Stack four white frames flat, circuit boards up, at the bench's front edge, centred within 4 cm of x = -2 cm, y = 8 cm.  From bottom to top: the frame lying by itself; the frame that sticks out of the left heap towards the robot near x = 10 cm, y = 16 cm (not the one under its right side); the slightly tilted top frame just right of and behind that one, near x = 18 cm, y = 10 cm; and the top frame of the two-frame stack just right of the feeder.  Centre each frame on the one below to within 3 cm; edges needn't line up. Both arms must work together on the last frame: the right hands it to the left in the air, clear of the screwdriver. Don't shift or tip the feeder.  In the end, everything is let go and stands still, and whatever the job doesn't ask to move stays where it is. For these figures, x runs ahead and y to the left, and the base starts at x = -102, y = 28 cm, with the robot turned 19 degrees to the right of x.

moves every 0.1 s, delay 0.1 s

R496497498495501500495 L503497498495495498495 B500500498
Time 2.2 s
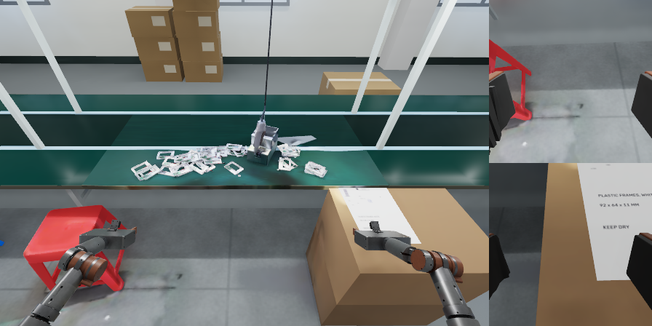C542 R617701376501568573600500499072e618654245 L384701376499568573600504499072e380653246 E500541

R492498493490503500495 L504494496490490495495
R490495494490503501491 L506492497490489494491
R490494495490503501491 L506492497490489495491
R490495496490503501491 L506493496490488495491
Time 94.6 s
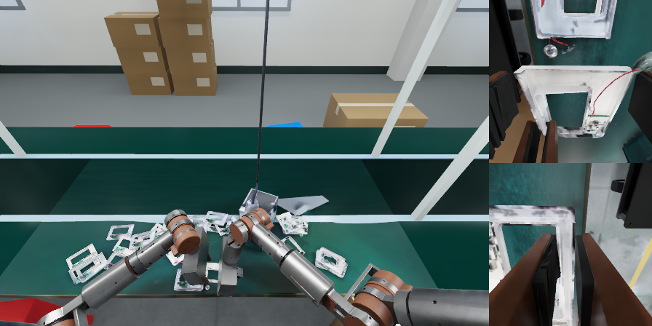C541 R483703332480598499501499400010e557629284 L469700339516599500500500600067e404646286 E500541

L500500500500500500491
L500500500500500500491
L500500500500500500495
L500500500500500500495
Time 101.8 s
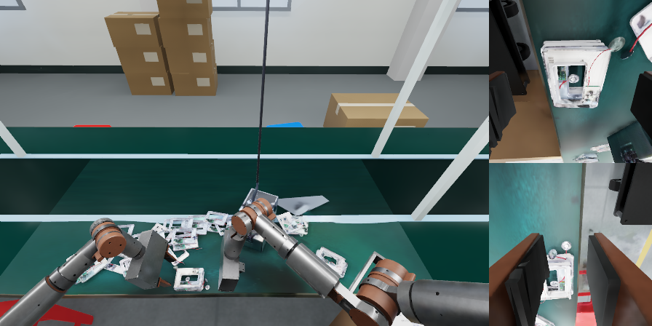C541 R484695332480598499501499400023e561629288 L439699338538593503501496600071e373649271 E500541

done
